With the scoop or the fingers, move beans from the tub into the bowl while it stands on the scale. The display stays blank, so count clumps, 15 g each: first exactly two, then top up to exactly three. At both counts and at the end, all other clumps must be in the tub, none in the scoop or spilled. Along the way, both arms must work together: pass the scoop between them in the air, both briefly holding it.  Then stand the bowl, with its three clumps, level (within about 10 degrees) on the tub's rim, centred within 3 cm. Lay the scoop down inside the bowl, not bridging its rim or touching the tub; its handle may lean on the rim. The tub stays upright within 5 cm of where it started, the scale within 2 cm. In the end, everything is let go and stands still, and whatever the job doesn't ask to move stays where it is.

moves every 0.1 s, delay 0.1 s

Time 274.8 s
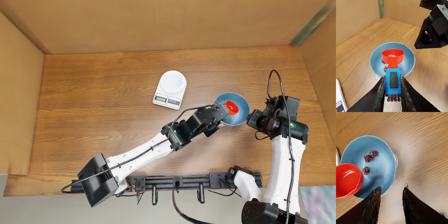C570 R587679303501591541588519456030 L548670308574550546554497416020

hold
L499500502
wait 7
L506511501
L513521502500500501490
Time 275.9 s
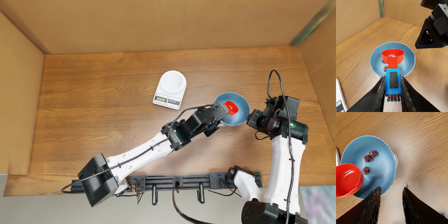C570 R587679303501591541588519456030 L548670309574549546554497416020

L514532501
L512535498499500503490
L508531496499500503490
L503531494498500503490
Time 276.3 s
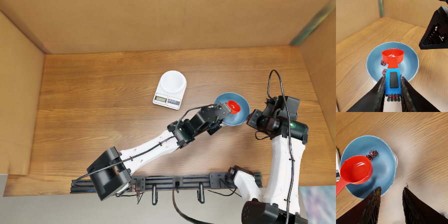C570 R587679303501591541588519456030 L553677312574548546555496416020

L500530492498500503490
L498528492499500503490
L498525492499500503490
L498523492499500503490
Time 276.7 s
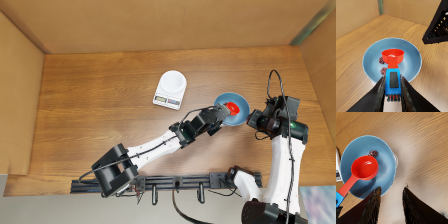C570 R587679303501591541588519456030 L553683312574549546555496416020

L497522492499500503490
L497522492499500503490
L497523492499500504490
L498521492499500504490
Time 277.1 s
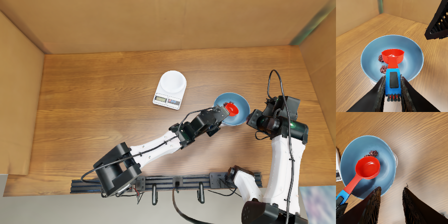C570 R587679303501591541588519456030 L553686312574549546555496416020

L498517492499500503490
L497513492
L497512492
L497512492
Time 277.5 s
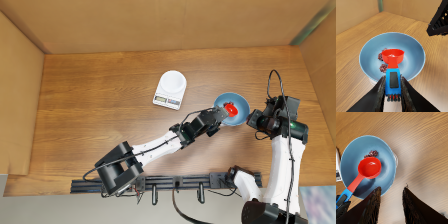C570 R587679303501591541588519456030 L553687312574549546555496416020

L498512492
L498509493
L499505496
L499502499
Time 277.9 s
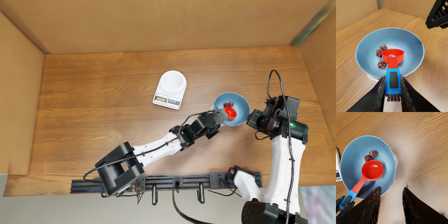C570 R587679303501591541588519456030 L553690310573551545554496416020

hold
hold
L499501500500500501521
L499501500500500501521
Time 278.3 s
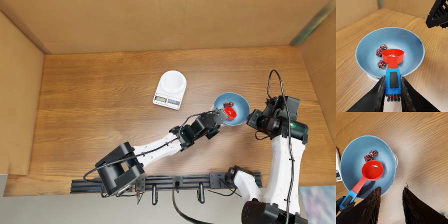C570 R587679303501591541588519456030 L552690310573551546555496416026

L500500500500500500514
hold
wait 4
L495488496
L489477493
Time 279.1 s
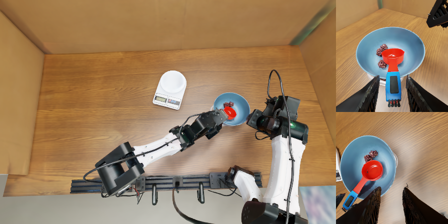C570 R587679303501591541588519456030 L552690310572552546555497417039

L485462489
L484446488503501495500
L483445488503501495500
L483450488502500496500
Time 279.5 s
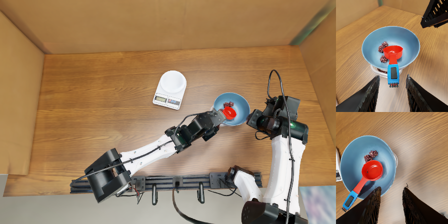C570 R587679303501591541588519456030 L546682306571554545555497416039

L490464493502500496500
L498471498503500495500
L502479501503500495500
L502481501502500496500
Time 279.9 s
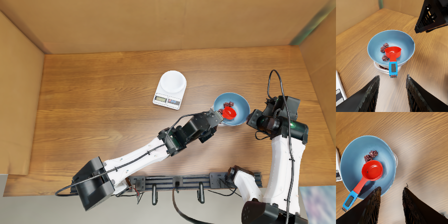C570 R587679303501591541588519456030 L543677304571555545555497416039

L502481501502500496500
L502481501502500496500
L502482501502500496500
L502484501502500497500
L501491500
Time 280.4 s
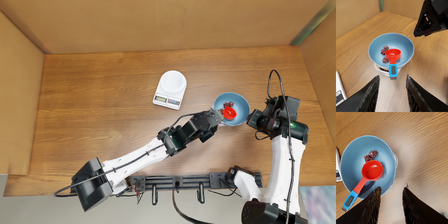C570 R587679303501591541588519456030 L543673304573552545555497416039

L501497500
hold
hold
hold
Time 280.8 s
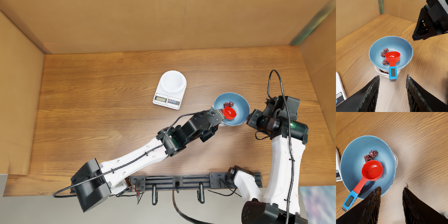C570 R587679303501591541588519456030 L543672304573551546555497416039

hold
hold
hold
hold
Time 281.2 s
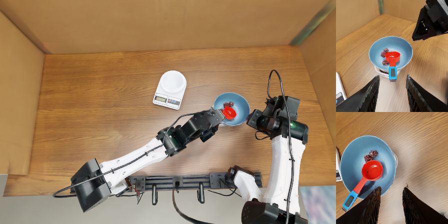C570 R587679303501591541588519456030 L544672304573551546555497416039

hold
hold
hold
hold
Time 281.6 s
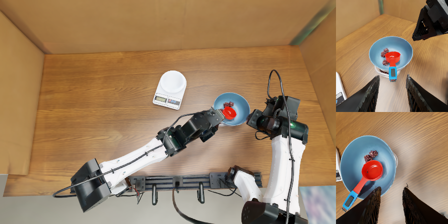C570 R587679303501591541588519456030 L544672304573551546555497416039

hold
hold
hold
hold
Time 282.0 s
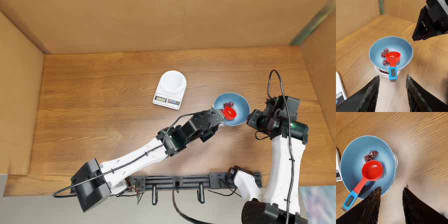C570 R587679303501591541588519456030 L544672304573551546555497416039

done
